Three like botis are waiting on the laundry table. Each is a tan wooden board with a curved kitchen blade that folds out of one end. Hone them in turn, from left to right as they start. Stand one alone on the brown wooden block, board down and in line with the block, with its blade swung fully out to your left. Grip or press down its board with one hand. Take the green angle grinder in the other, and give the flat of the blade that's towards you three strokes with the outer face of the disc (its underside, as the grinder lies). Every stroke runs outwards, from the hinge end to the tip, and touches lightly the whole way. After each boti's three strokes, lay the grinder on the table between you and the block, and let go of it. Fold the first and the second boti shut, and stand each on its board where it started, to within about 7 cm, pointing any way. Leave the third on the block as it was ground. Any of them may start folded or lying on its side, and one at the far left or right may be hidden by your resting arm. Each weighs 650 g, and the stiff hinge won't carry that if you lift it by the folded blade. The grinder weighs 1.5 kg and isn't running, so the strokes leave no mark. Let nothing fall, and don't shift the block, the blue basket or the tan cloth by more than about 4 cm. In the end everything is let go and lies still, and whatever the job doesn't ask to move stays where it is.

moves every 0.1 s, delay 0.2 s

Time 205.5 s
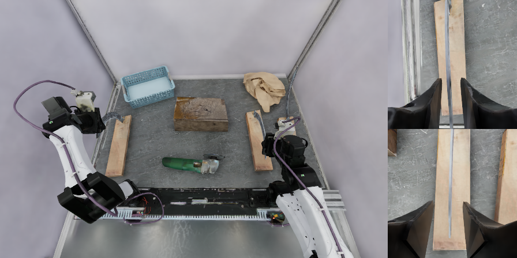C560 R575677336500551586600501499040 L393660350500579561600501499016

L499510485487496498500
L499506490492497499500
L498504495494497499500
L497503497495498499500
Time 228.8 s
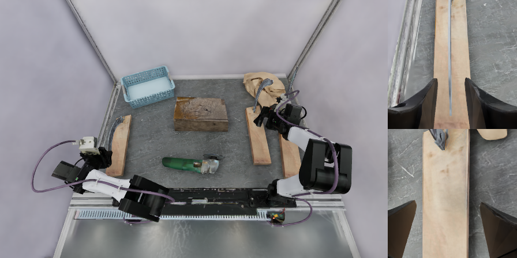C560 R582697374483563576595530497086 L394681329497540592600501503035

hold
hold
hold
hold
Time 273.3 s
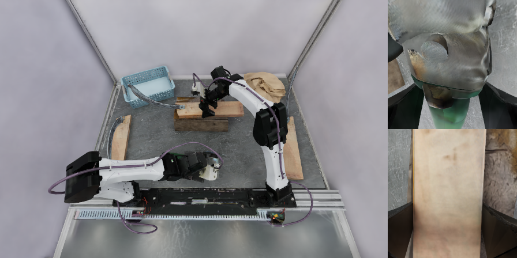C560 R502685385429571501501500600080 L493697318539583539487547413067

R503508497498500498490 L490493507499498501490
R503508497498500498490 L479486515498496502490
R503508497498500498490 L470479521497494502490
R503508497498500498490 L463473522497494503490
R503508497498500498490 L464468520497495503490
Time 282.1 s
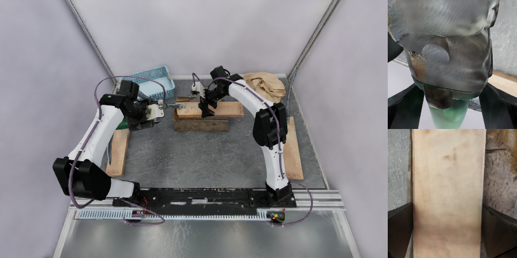C560 R502685386429571501503501600080 L432668360509593536519534408067

R503507497 L515514502
R503507497 L511514502498501499490
R503507497 L510515503
R503507497 L510515502498502500490
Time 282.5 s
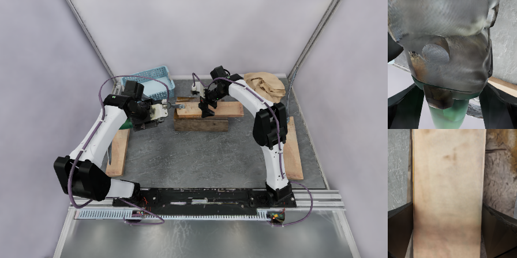C560 R502685386429571501503501600080 L435669360511593536519534408067

R503507497 L511514502
R503507498 L510513502
R503507497 L507512501
R503507497 L504512501
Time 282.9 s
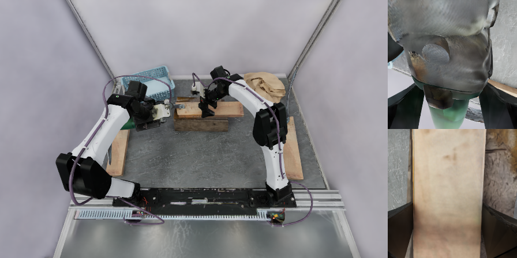C560 R502685386429571501503501600080 L438670361512593535518533407067

R503507497 L502512500
R503507497 L502512499
R503507497 L502511499
R503507497 L501510499
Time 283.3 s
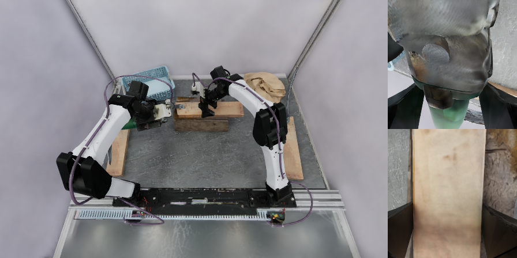C560 R502685386429571501503501600080 L438671361512593536519533408067

R503507497 L501506500
R503507497
R503507497 L499499501
R503507497 L499498501
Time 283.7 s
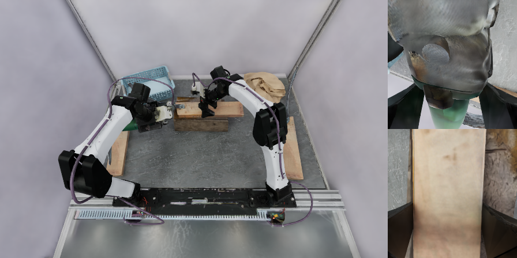C560 R502685386429571501503501600080 L439673361512593534518531407067

R503507497 L498499500
R503507497 L498499498
R503507497 L498499498
R503507497 L499499498
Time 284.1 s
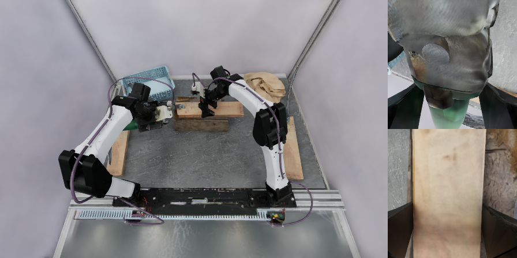C560 R502685386429571501503501600080 L439673361512593535518532407067

R503507497 L499499498
R503507497 L499499498
R503507497
R503507497 L499499507499499500490
R503507497 L498500516498497502490
R503507497 L498497524501497501490
R503507497 L497491530505496501490
R503507497 L495483527508497500490
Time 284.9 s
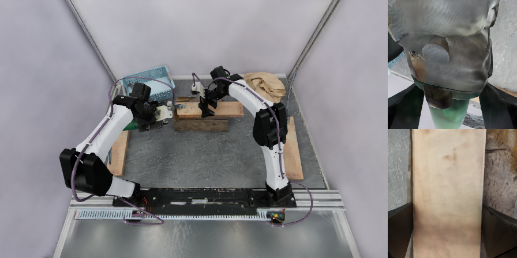C560 R502685386429571501503501600080 L439676363510594532518530406067

R503507497 L492478522509497500490
R503507497 L482475518508498503490
R503507497 L472476513506499505490
R503507497 L463474510505500508490
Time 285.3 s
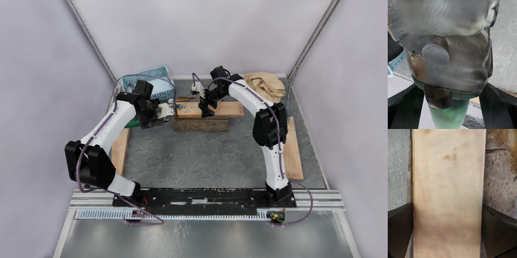C560 R502685386429571501503501600080 L438675367509594534519532407067

R503507497 L457469508505500510490
R503507497 L454462508506501511490
R503507497 L453456508507501512490
R503507497 L455449507507502512490
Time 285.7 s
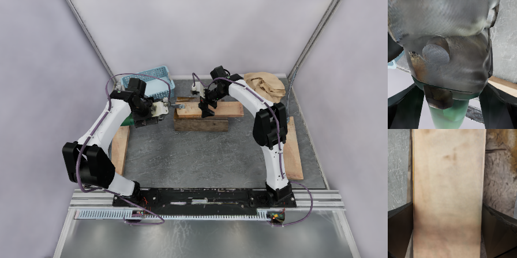C560 R502685386429571501503501600080 L430672367505594533517532407067

R503507497 L456444506507502512490
R503507497 L458438505508502512490
R503507497 L460437505508502511490
R503507497 L464437505509502509490
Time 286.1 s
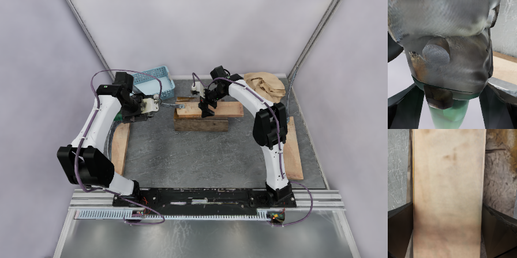C560 R502685386429571502503501600080 L420662368499594535512535407067

R503507497 L467437506509503507490
R503507497 L471439506508503506490
R503507496 L474440506507503506490
R503507496 L479440509509503505490
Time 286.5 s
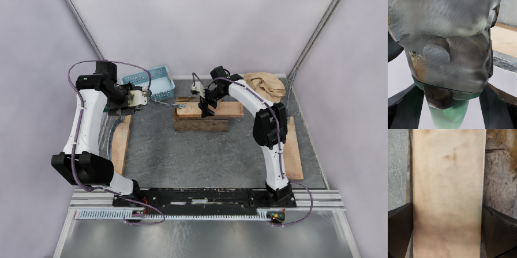C560 R502685386429571502503501600080 L411646368495591541509541409067

R503507496499498498490 L483440513512503505490
R503507496499498498490 L488456501510503504490
R503507496499498498490 L493472489507502502490
R503507496499498498490 L498499486506500501490
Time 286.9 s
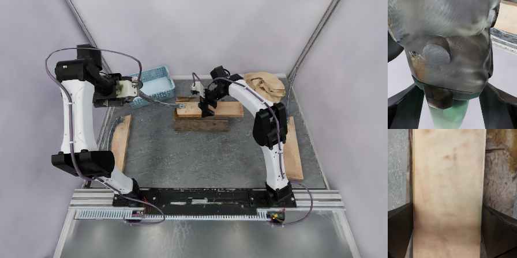C560 R502685386429571502504501600080 L406631368492589544505545411067

R503507496499498498490 L503515484506498499490
R503507496499498498490 L504514486507498499490
R503507496499498498490 L507514494507497499490
R503507496499498498490 L508512507510496499490
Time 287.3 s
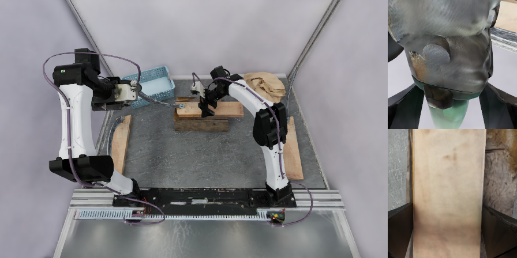C560 R502685386429571502504501600080 L406639361492592538507539408067

R503507496499498498490 L510518513510496499490
R503507496499498498490 L515524512507496498490
R503507496499498498490 L516526510506495498490
R503507496499498498490 L517523509506495498490
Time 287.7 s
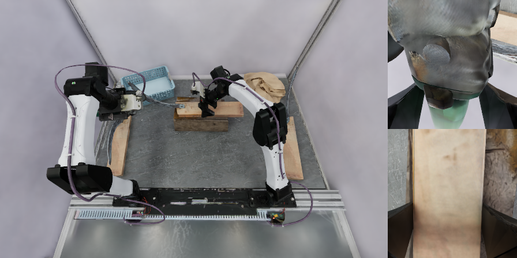C560 R502685386429571502504501600080 L411651359494593536510536407067

R503507496499498498490 L520520508507495496490
R503507496499498498490 L522518507507494495490
R503507496499498498490 L524518507507494493490
R503507496499498498490 L529518507506495492490
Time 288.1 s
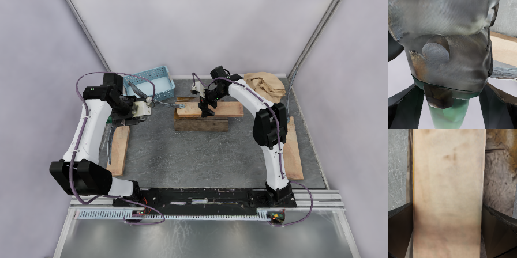C560 R502685386429571502504501600080 L417661359497594533512533406067

R503507496499498498490 L532516507505495491490
R503507496499498498490 L533513507505496491490
R503507496499498498490 L526508507505496492490
R503507496499498498490 L523506508504497493490
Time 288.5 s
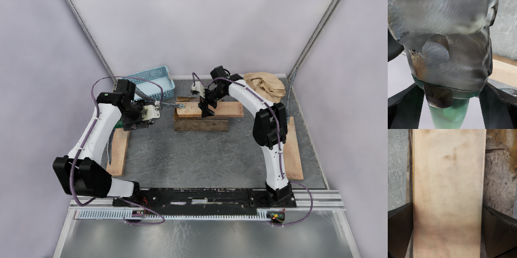C560 R502685386429571502504501600080 L427669359502594533517532407067

R503507496499498498490 L519504507503498494490
R503507496499498498490 L518504507502499495490
R503507496499498498490 L517505507501500496490
R503507496499498498490 L515507506500501496490
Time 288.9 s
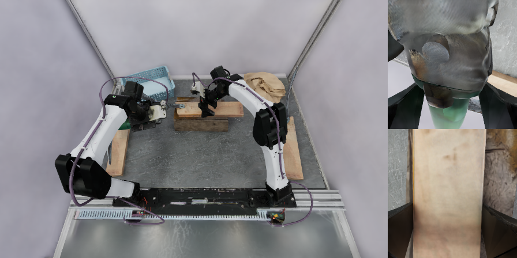C560 R502685386429571502504501600080 L433670360506593535519534408067

R503507496499498498490 L513508505499501496490
R503507496499498498490 L512509505499501497490
R503507496499498498490 L513509505499501497490
R503507496499498498490 L514509505499501497490
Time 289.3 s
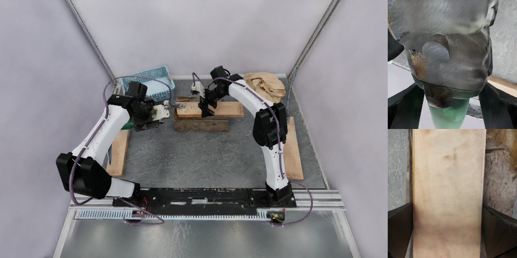C560 R502685386429571502504501600080 L435671361507593535519533408067

R503507496499498498490 L511507505499500497490
R503507496499498498490 L508506505499500497490
R503507496499498498490 L505505504
R503507496499498498490 L504504504
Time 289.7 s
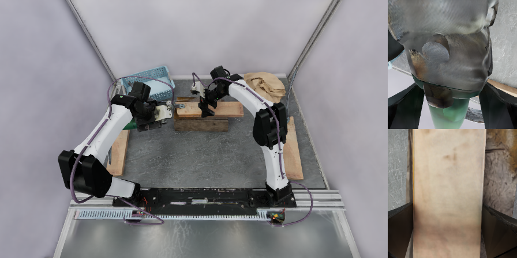C560 R502685386429571502504501600080 L438672361508594534518532407067

R503507496499498498490 L504503504
R503507496499498498490 L504503503
R503507496499498498490 L503503503
R503507496499498498490 L503501503
R503507496499498498490 L501500502
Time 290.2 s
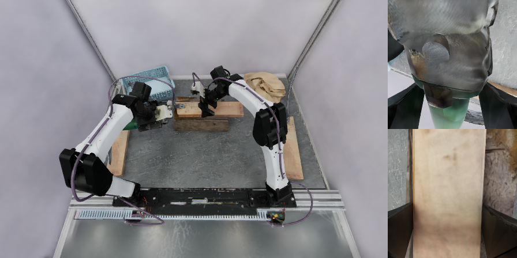C560 R502685386429571502504501600080 L439673361509594533519531407067

R503507496499498498490
R503507496499498498490
R503507496499498498490
R503507496499498498490
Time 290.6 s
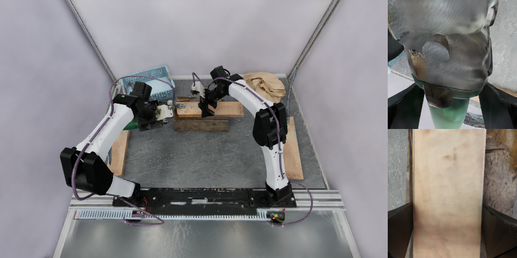C560 R502685386429571502504501600080 L439674362511594533519531407067

R503507496499498498490
R503507496499498498490 L500498509501501499490
R503507496499498498490 L501498519501501497490
R503507496499498498490 L501495526503500497490
R503507496499498498490 L499489532507499498490
R503507496499498498490 L495482528510499499490
R503507496499498498490 L492477522510500500490
R503507496499498498490 L482476514508501503490
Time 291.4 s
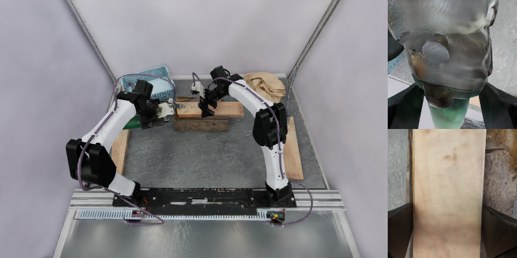C560 R502685386429571502504501600080 L440676367512594532520530407067

R503507496499498498490 L473474511507501505490
R503507496499498498490 L463469510507501508490
R503507496499498498490 L456465508507501510490
R503507496499498498490 L453459508508501511490
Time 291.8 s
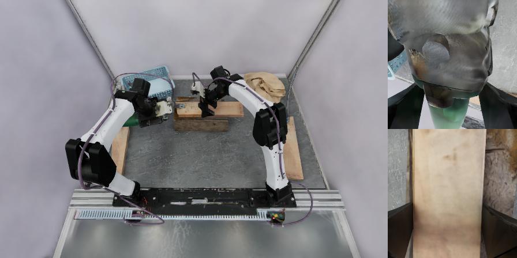C560 R502685386429571502504501600080 L435674368511594532517530406067

R503507496499498498490 L451455507508501513490
R503507496499497498490 L453448505508501513490
R503507496499497498490 L455442504508501514490
R503507495499497498490 L458438504509502513490
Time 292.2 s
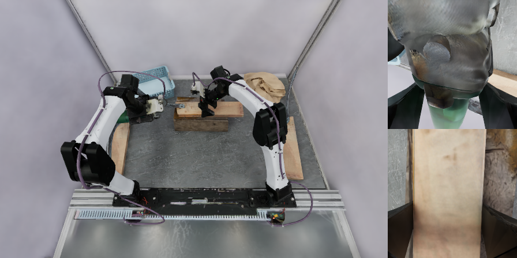C560 R502685386429571502504501600080 L424667369506594533514532406067

R503507495499497498490 L460437504509502512490
R503507495499497498490 L464438504510503509490
R503507495499497498490 L467438505510504507490
R503507495499497498490 L472439504509504505490
